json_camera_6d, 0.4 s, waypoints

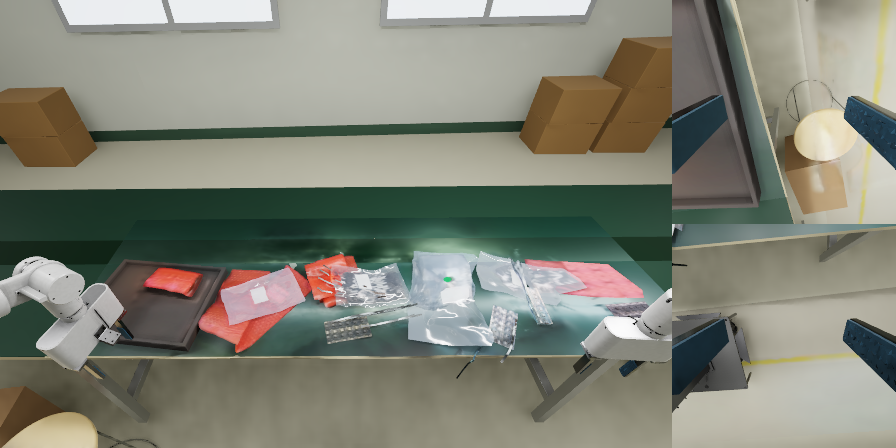R 627 342 753, 2 75 66, 100 4 -7, 94. L -557 327 803, 1 75 66, -19 65 -74, 94. Base. Camera 879, -1 -75 -66
{"right": {"position": [0.627, 0.342, 0.753], "rotation": [0.076, -0.664, 0.744, 0.997, 0.037, -0.068], "gripper": 0.094}, "left": {"position": [-0.557, 0.327, 0.803], "rotation": [0.982, 0.114, -0.151, -0.189, 0.650, -0.736], "gripper": 0.094}, "base": [0.000, 0.000, 0.000]}

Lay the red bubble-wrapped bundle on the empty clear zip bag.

{"right": {"position": [0.627, 0.342, 0.753], "rotation": [0.073, -0.664, 0.744, 0.997, 0.034, -0.068], "gripper": 0.094}, "left": {"position": [-0.557, 0.327, 0.803], "rotation": [0.982, 0.114, -0.151, -0.189, 0.652, -0.735], "gripper": 0.094}, "base": [0.020, -0.001, -0.001]}
